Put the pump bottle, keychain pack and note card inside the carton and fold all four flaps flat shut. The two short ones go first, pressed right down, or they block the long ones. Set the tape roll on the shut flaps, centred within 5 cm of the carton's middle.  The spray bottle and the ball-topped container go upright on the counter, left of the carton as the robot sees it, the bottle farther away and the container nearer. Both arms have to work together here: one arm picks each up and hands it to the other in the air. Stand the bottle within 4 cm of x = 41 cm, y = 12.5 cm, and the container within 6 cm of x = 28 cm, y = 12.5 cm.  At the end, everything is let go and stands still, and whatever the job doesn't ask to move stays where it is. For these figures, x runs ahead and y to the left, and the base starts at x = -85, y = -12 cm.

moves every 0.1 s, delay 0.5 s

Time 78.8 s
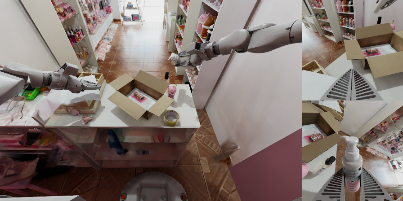C548 R534601422441556558504430572046e611520299 L422625389557563552563506423000e382559260 E500548

R448510474514473487490e476499514
R451512470513473488490e476499514
R456516468511474488490e476500512
R460518466510474488490e476500511
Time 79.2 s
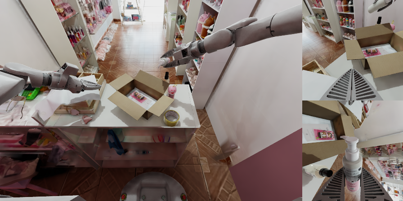C548 R515601418436558550465420548046e603519305 L422625389557563552563506423000e382559260 E500548

R465519466510475489490e476501510
R470520466509476489490e478501509
R474519467508477489490e478501508
R479519470506479490490e479502507
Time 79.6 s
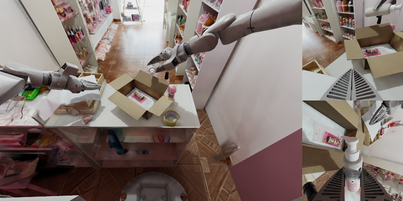C548 R497606407432563537437424514046e594518311 L422625389557563552563506423000e382559260 E500548

R484519473505481491490e480502506
R488518475505482492490e482502505
R490516478505484493490e484502504
R492514481504487493490e486502503
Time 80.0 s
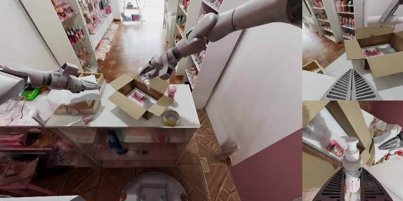C548 R486614395434571523425437479046e586518314 L422625389557563552563506423000e382559260 E500548

R493512484502489494490e487502503
R495510486501491496490e489503502
R496507490501493497490e493502501
R497504493501496499490e496501501
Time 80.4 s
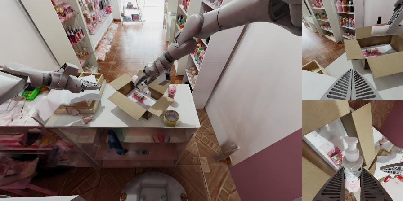C548 R481621385440579512426450455046e578518317 L422625389557563552563506423000e382559260 E500548

R496502495e498501500
R498501498
hold
hold
